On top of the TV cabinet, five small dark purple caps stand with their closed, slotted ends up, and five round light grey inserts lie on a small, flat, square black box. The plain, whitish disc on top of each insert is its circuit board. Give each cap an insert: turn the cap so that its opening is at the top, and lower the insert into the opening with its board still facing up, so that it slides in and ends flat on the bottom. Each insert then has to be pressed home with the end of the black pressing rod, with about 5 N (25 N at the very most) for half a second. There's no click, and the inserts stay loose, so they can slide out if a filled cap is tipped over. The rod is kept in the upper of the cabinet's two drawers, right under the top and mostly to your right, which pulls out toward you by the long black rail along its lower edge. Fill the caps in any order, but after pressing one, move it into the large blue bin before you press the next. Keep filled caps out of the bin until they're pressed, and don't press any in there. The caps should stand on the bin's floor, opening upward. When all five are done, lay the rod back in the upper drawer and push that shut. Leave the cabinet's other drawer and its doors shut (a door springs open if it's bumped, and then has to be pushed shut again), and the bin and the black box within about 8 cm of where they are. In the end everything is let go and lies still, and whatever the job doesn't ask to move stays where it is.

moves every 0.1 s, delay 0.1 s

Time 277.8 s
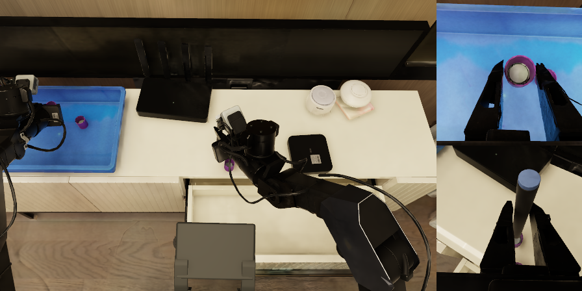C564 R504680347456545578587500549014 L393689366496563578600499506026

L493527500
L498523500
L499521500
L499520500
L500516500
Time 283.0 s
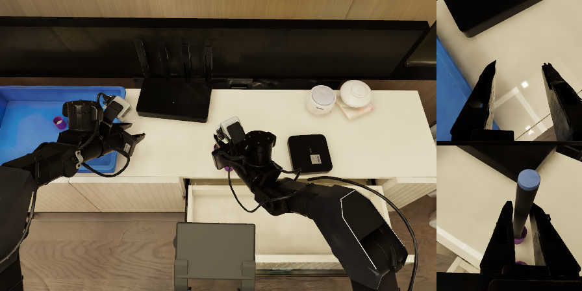C564 R504690346456544578587500549014 L453687348545566560581499441040

R502514496497499498490 L526499492500508499500
R502514496497500498490 L521500493500507499500
R502514496497500498490 L519499494501506499500
R501514496497500498490 L519499494501506499500
R502514496497500498490 L516500495501505499500
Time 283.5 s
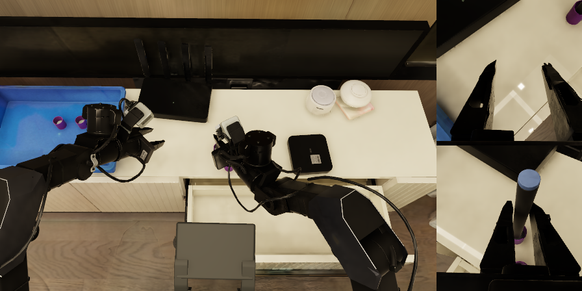C564 R503690346456544578587500549014 L465687344553565555572499431040

R502514496497499498490 L513500496500504500500
R502514496497499497490 L510500497500503500500
R501514496497500498490 L509499497501503500500
R502514496497500498490 L508500497501503500500
R502514496497500498490 L508500498500503499500
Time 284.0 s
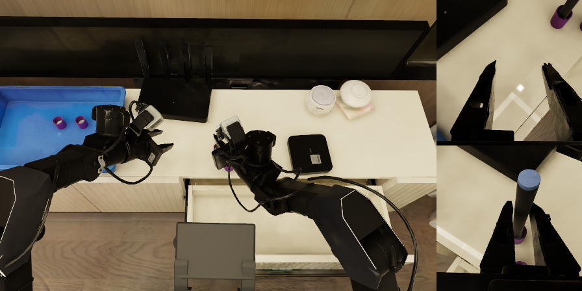C564 R503690346456544578587500549014 L471687343557564552568499427040

R501514496497500498490 L508500498
R501513496497500497490 L505500498500502500500
R501514496497499497490 L503499499
R502514496497500498490
R502513496497500498490
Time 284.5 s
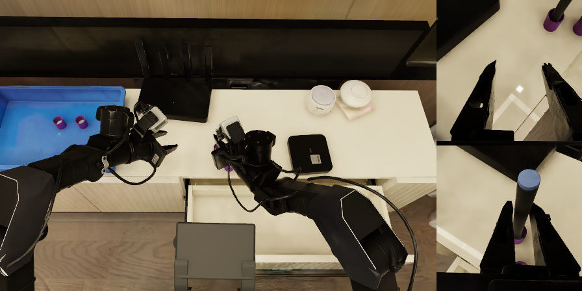C564 R503690346456544578587500549014 L473687342559563551566499425040

R502514496497499498490
R502514496497499498490
R502513496497500498490
R502513496497500498490
R501514496497500498490
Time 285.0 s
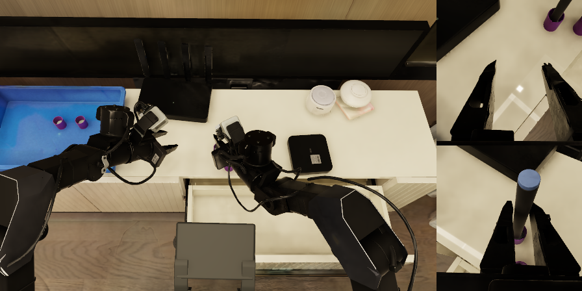C564 R503690346456544578587500549014 L473687342559563551566499425040

R499503500499500499490 L500501499
R497493504501500500490
R497489506
R496485506
R497478506
R497472506503500502490
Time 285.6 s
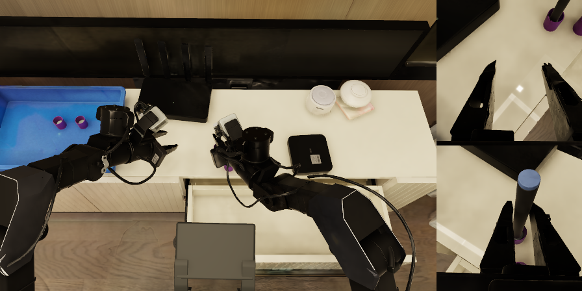C564 R503690347457547577587499549014 L473687342559563551566499425040

R498466505503500503490 L514503502
R498463504504500504490 L528507504
R498457505505500504490 L538511504
R510460504505501504490 L539513503
R523464503505501505490 L538512503
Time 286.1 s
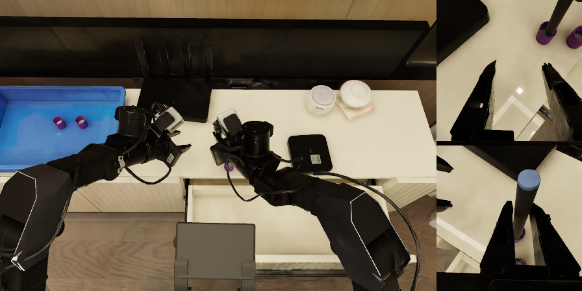C564 R503685346458550575587499550014 L483689344559563551566500425040

R531468503505501504490 L538511503
R535468505506501503490 L534511503
R531467505506501504490 L529510503
R526469505506501504490 L523509503
R521471505506501504490 L518507502
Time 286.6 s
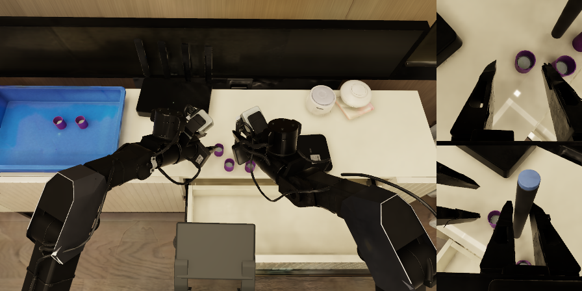C564 R516681345457550575587500550014 L499694345559563550565499424040

R514474505506501503490 L513505501
R507476505505501503490 L507508501
R501478505505500503490 L503509501
R499479504505500503490 L502510500
R499480504505500503490 L501509501
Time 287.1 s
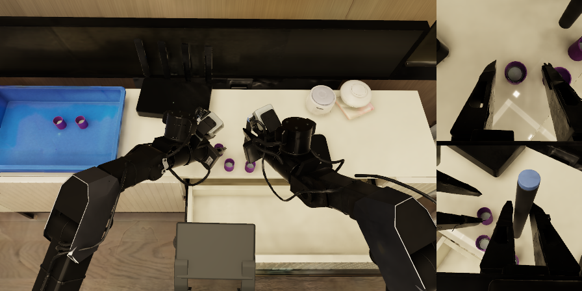C564 R521679345457549576587500549014 L503698345559563550565499424040

R499480505505500503490 L501508501
R499481504505500503490 L501509500
R499484503504500503490 L500509500
R499490502503500502490 L499506501
R500495501 L498503501
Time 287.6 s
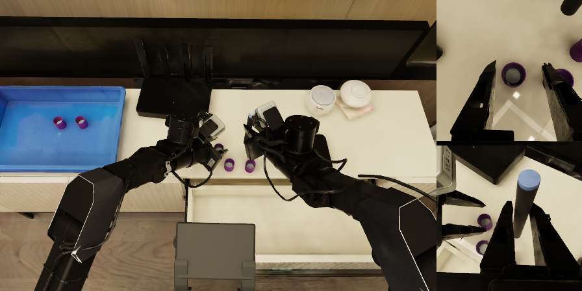C564 R521675346457546578587500549014 L505700345559563550565499424040

L498501502
L498500502
L498501501
L498502501
L498501501
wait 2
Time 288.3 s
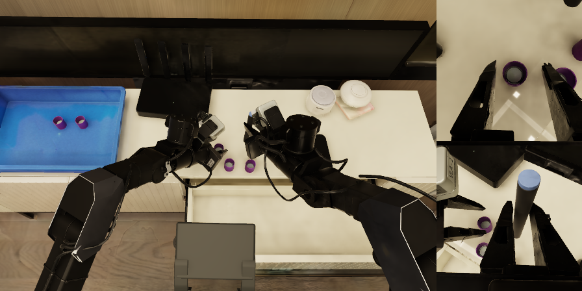C564 R521674346456545578587500549014 L504701346559563550565499424040

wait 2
L499505502
L499510503
L499510502
L500510500
L500507501
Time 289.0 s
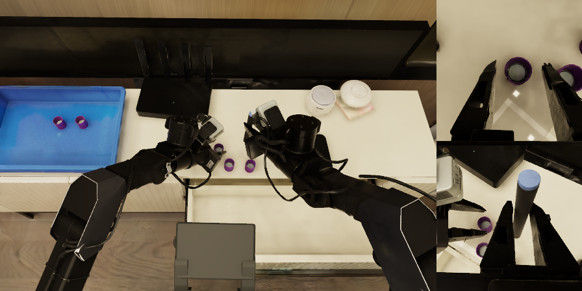C564 R521674346456545578587500549014 L504704346559564550566499425040

L500507501
L500507500
L500507499
L501507499
L500508499
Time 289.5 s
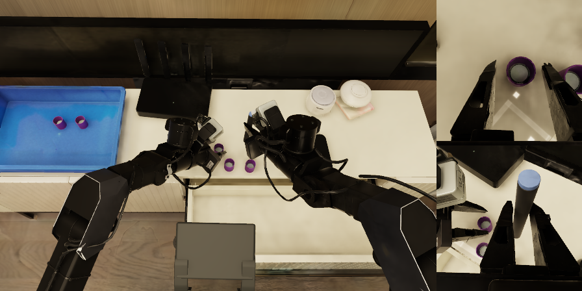C564 R521674346456545578587500549014 L504706347559563551566499425040

L500506499500500500494
L500503499500500500494
L501501500500500500488
L500500500500501500488
L500501499500501501488
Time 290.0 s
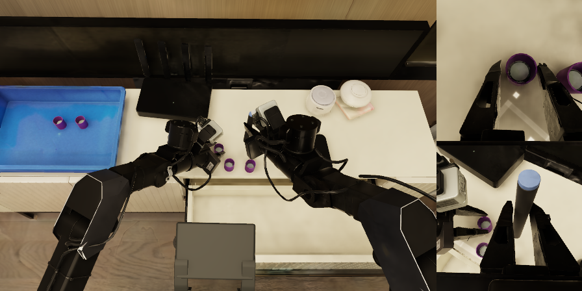C564 R521674346456545578587500549014 L504708347559563551566499425029

L500501500500500501488
L501501499500500500494
L501501499500500500494
L501500500500500500494
L501499500500500500504
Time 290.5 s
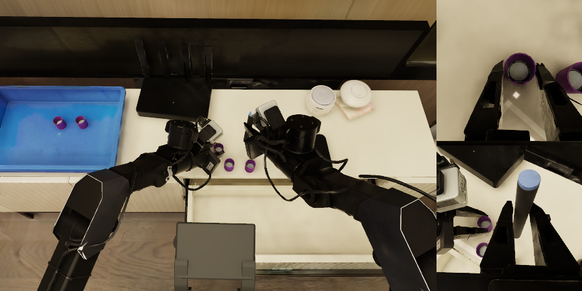C564 R521674346456545578587500549014 L504708347559563551566499425026

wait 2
L495486500
L490472500
L488461501
L480462505501495499500
L472470505500492500500
L470477503499492501500
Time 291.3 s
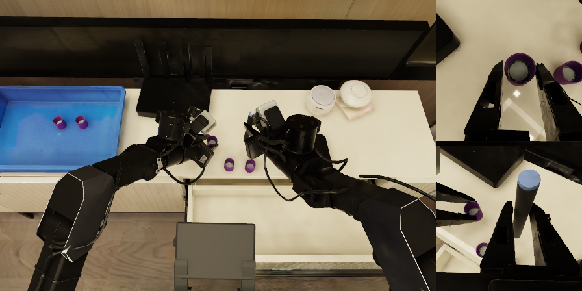C564 R521674346456545578587500549014 L498697347557564552568499427026

L466480504499491501500
L465481504499490501500
L463481505499490501500
R491502491 L462484505500490500500
R483505481 L461487505500489500500
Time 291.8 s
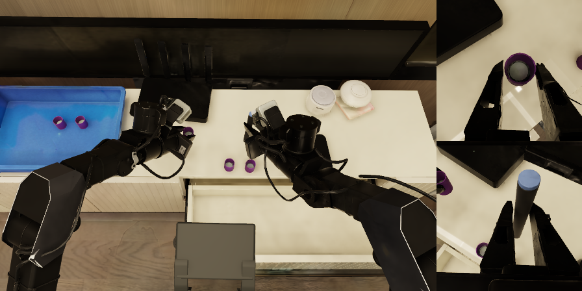C564 R521674346457545578587500549014 L482689349547566559579499439026

R477506475 L462490504500489501500
R479506477 L462492504500489500500
R482505480 L461494505500489500500
R483506482 L459497505500490500500
R489508488 L460498505501490500500
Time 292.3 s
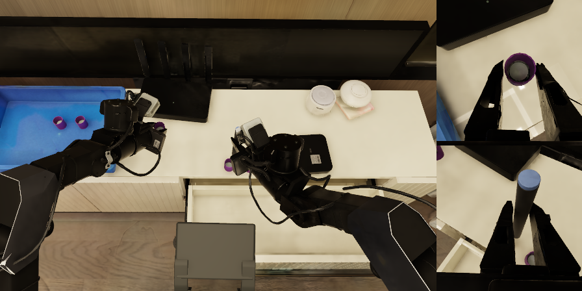C564 R513677337457545578587500549014 L464686350535567565589499454026

R494511495 L459498505501489500500
R498514499 L460497504501489500500
R500512499 L460497504501490500500
R500509499 L460497505502490500500
R500504500 L459497505502489500500
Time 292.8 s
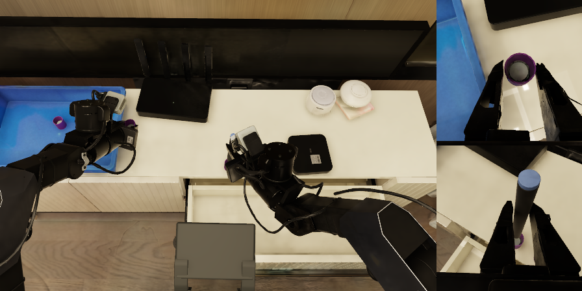C564 R511679335456544578587500549014 L445686352522567571596499471026

R500503500 L460498504502489500500
R500503500 L460497504502490500500
R500502500 L460497504502490499500
R500502500 L460499504502489499500
L460501504503490500500
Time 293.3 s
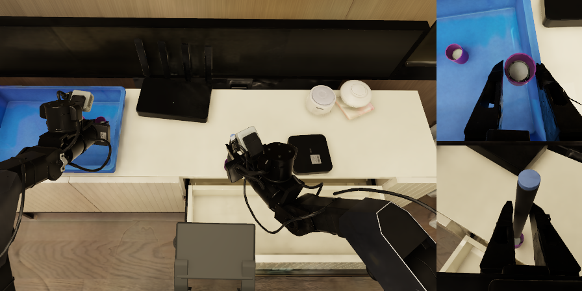C564 R511680335456544578587500549014 L426687354509566575599499488026

L466502504502491500500
L475515502502493500500
L483527502501496500500
L489529499
L494527499
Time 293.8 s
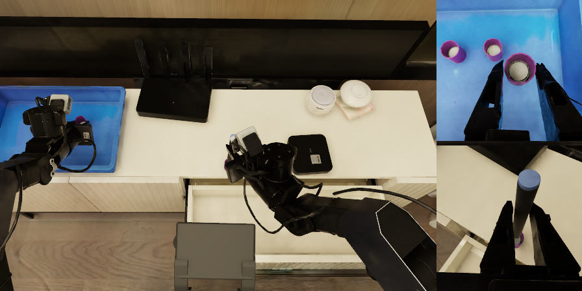C564 R511680335456544578587500549014 L413693355500563577600500500026

L498520501
L499518501
L499518499
L499513500
L500509501
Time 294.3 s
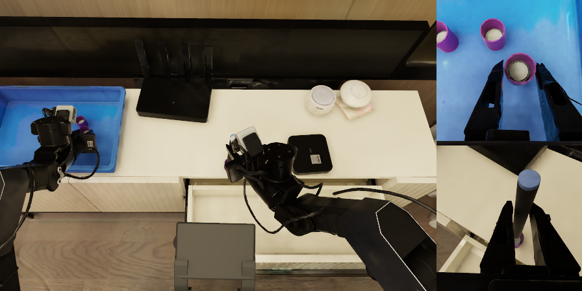C564 R511680335456544578587500549014 L412703355500564577600499500026

L500507501
L500505500
L500505500
L500505500
L499507501
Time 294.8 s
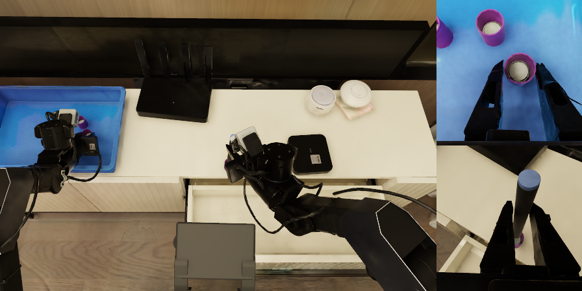C564 R511680335456544578587500549014 L412707355500564577600499500026

L499505500
hold
hold
hold
hold
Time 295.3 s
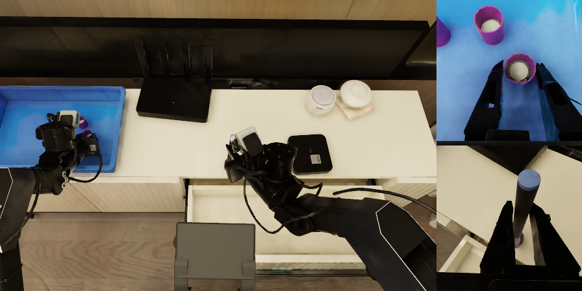C564 R511680335456544578587500549014 L412708355500563577600499500026

L499501500500499500514
L500501500500499500514
L500500500500500500509
L500497501
L500497501
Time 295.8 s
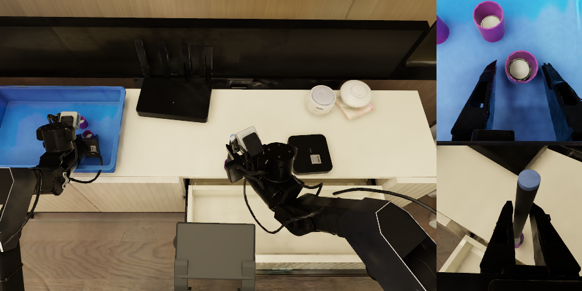C564 R511680335456544578587500549014 L412709355500564577600499500039

L500498501
R500504500 L501483501
R500508500 L501468501
R500510499 L501457501
R500509499 L500469502
R500509499 L506474499501501500505
R501510500 L512474495499503500505
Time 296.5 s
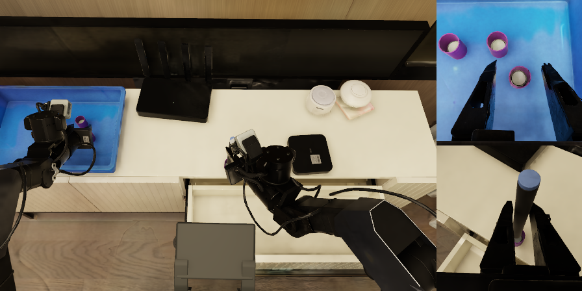C564 R511683335456544578587500549014 L412696355500563578600500500040

R501510500 L513474496499503499500
R500511499 L522480495500506500500
R500511499 L532492490499509500500
R500511499 L538500486498511500500
R501510500 L537501485498510500500
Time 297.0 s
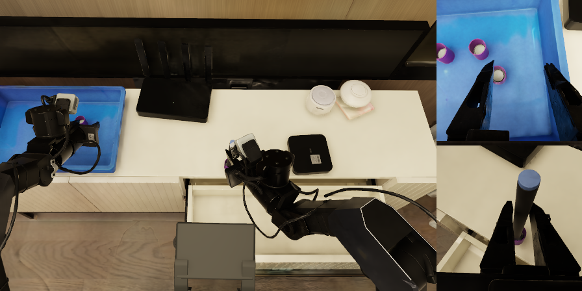C564 R511687334456544578587500549014 L421687352507564577600500491044

R500509500 L538500485498510499500
R500508500 L540498486499511499500
R500506500 L526499491500508500500
R501509498499500498490 L526500491500507500500
R502513496497500497490 L531500489500508500500
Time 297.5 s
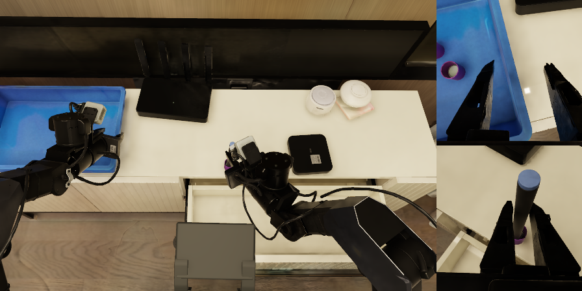C564 R511689335456543579587500549014 L437687347518565574597499476044

R502517494496499496490 L540499485499511499500
R502516495496499496490 L526499490499508499500
R502516495496500496490 L525499490500507500500
R502516495496500497490 L531500488500509500500
R502515495497500497490 L540500485500511499500
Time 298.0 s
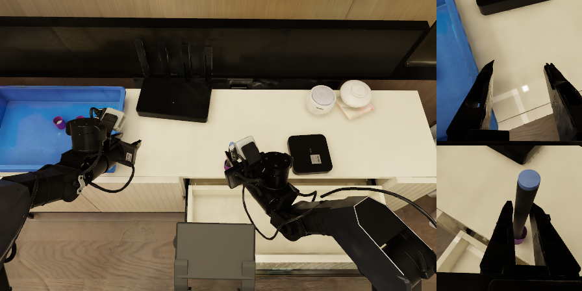C564 R511690335456544578587500549014 L450687342528565570593499464044

R502515495497500497490 L526500490500507499500
R502516495496500497490 L526500490500507500500
R502515495496500497490 L531501488500509500500
R502515495497500497490 L538501486500511499500
R502515495497500497490 L527502490500508499500
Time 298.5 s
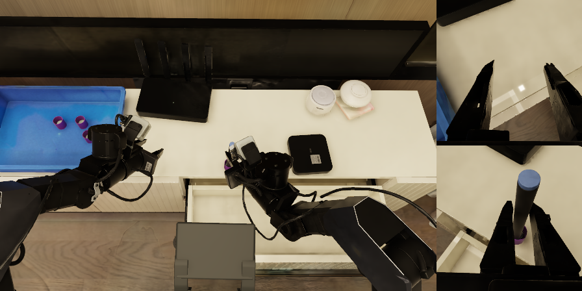C564 R511690335456544579587500549014 L464686337538564566587499451044

R502514495497500497490 L522501492501506500500
R502514495496500497490 L520500493501505500500
R502514496496500497490 L521501492500506499500
R502514496497499497490 L517502493500505500500
R502514495497500497490 L513501494500504500500
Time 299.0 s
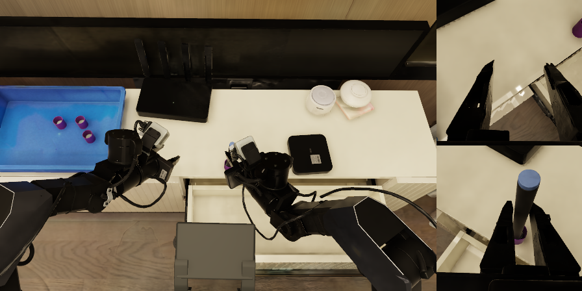C564 R511690335456544579587500549014 L474687333545564563582499443044

R502514495497500497490 L512500495500503500500
R502514495497500497490 L510500496
R502514495497500497490 L510501496500503500500
R502514495496500497490 L510501496500503499500
R502514495496499497490 L509501497500503500500
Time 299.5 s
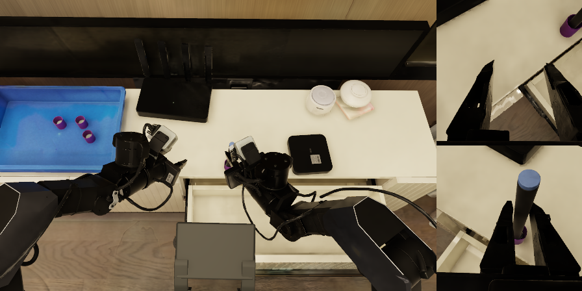C564 R511690335456544579587500549014 L478687331547564561580499440044

R502514495497499497490 L507501498
R502514495497500497490 L504501498
R503514495496500498490 L503501498
R503514495496500498490 L503501498
R502514496497500497490 L502501498
R502514496497499497490 L502501498
R502514495496500498490 L502501499
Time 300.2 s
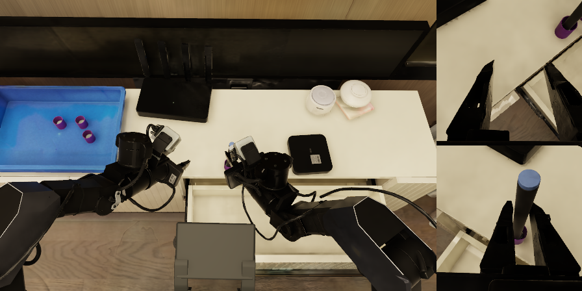C564 R511690335456544579587499549014 L480687331548563561579499438044

R503514495496500498490
R503514496497500497490
R502514496497499497490
R502514495496500498490
R500504500498500499490
R498494504500500500490 L500500500
R497491505
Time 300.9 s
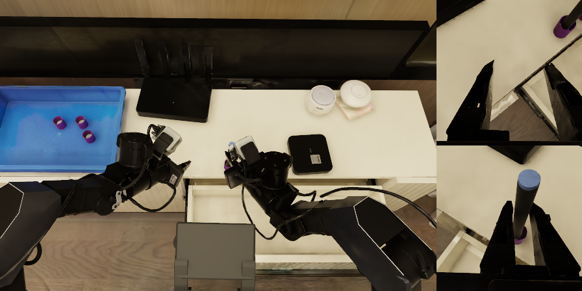C564 R511690335456544578587499549014 L480687331548563560578499438044

R497487506
R498480506
R498474505
R499469504503500502490 L514504502
R498464504504500503490 L528508503
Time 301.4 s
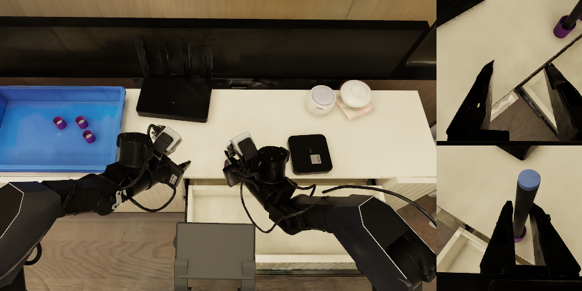C564 R510689335457549576587498550014 L481687331548563561578500438044

R499461504504501503490 L538512503
R511465503504501503490 L539512503
R524470502504500504490 L538510504
R533474502504501503490 L537509504
R536475503504502503490 L534510504
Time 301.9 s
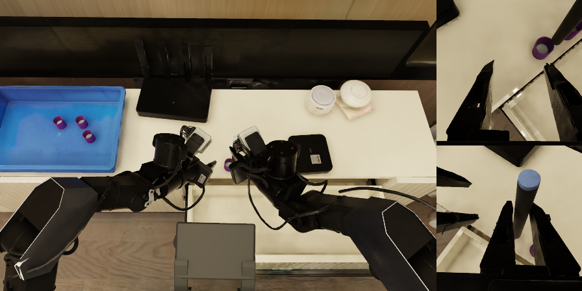C564 R515682334456549575586499551014 L497692333548564560578500437044

R531474504505502503490 L529510503
R527474504505502503490 L523509503
R521477503505501503490 L518507502
R515479503505501502490 L512504502
R508482504504501502490 L507506501
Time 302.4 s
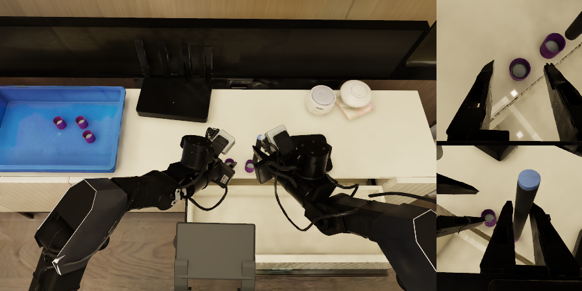C564 R527679334457548576587499550014 L509696334549564560578500437044

R502483504504500502490 L503507501
R500484504504500502490 L501509501
R500485503504500502490 L501508502
R499486503503500502490 L501507502
R499485503503500502490 L500508502
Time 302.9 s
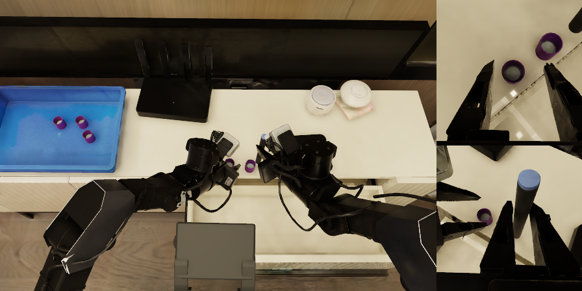C564 R529678334457548577587499549014 L511699334549564560578500437044

R499488502503500502490 L499507502
R500492502 L498504502
R500497501 L498501502
L498500502
L498500502
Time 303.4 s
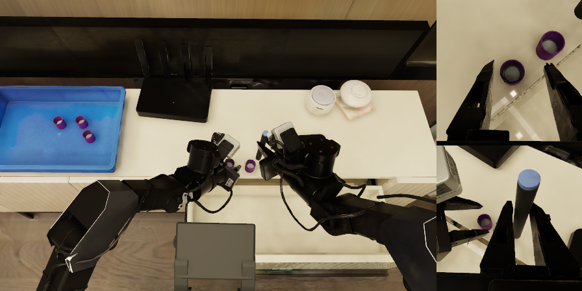C564 R529675334457545578587499549014 L512701334549563560578500437044

L498500502
L498500502
L499500502
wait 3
L499506502
L498510504
L498510503
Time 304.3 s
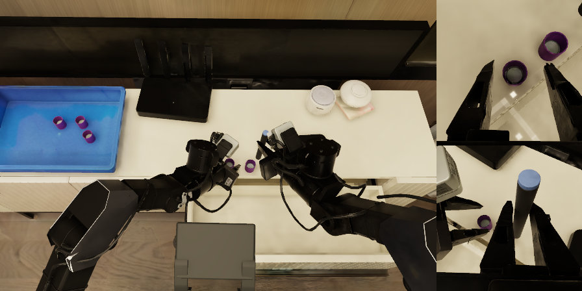C564 R529674335457545578587499549014 L511702335549563560578499437044

L499509502
L500507501
L499508501
L499506501
L500506500
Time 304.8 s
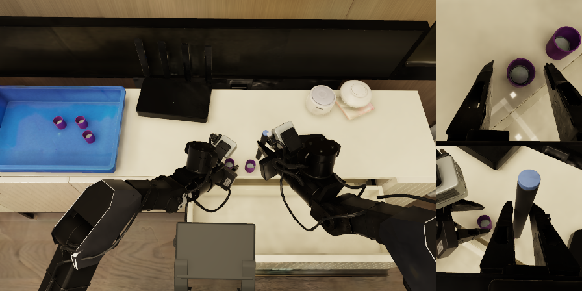C564 R529674335457545578587499549014 L511706336549563560578499438044

L500507500
L500507500
L500505499500500500494
L500502499500500500494
L500501499500500500488
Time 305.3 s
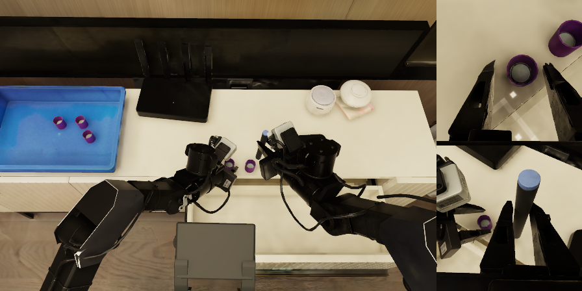C564 R529674335457545578587499549014 L510708336549563560578499438040

L500500500500500500488
L500500500500501500488
L500500500500500500488
L500500500500500501488
L500500500500500500494
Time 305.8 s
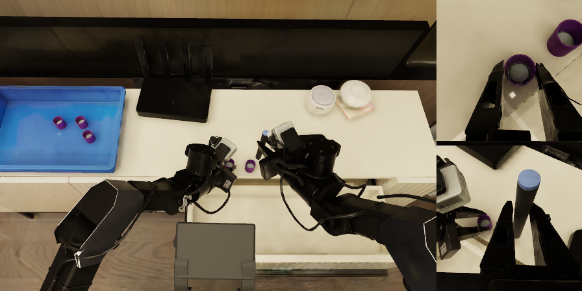C564 R529674335457545578587499549014 L511708336549563560578499438026

L500501500500500500494
L500501500500500500494
L500500500500500500504
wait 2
L495486500
L491472500
L489461502
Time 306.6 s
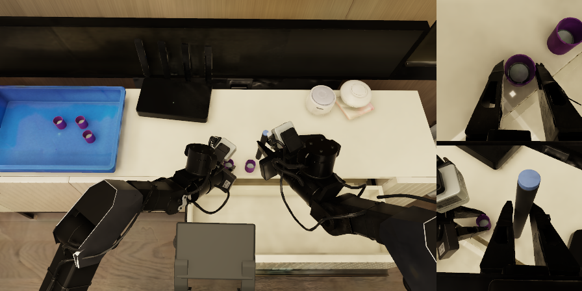C564 R529674335457545578587499549014 L510707335549564559578499437025

L480464505501497499500
L473472505500495500500
L470480505499494501500
L466485506499493501500
L465485506499493500500
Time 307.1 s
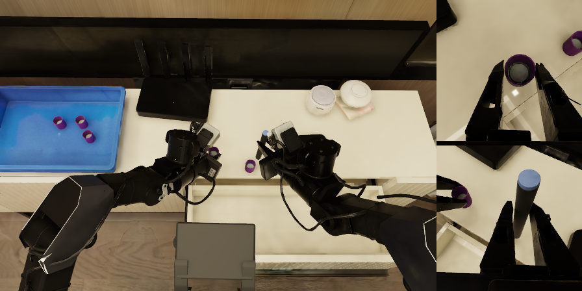C564 R529674335457545578587499549014 L499694338545564563582499443025

L463485507499493500500
R496503500500503500490 L463485507499493500500
R492506500500506500490 L462486507500492500500
R488509498500506500490 L463488506500493500500
R489515496499504500490 L463491506499493500500
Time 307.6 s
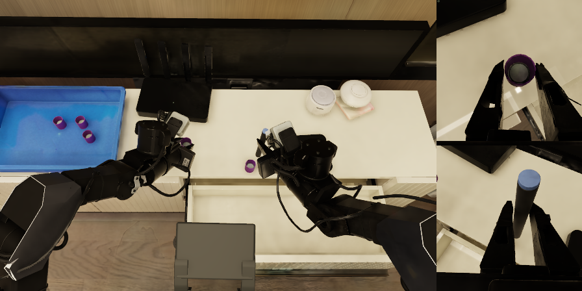C564 R528674335461543581590498544014 L481688341536565567588499453025

R493517497 L462493507499493500500
R496518498 L462495507500493500500
R498513498 L461497506500493500500
R499508498 L461498506500492500500
R500503499 L461498507500492500500
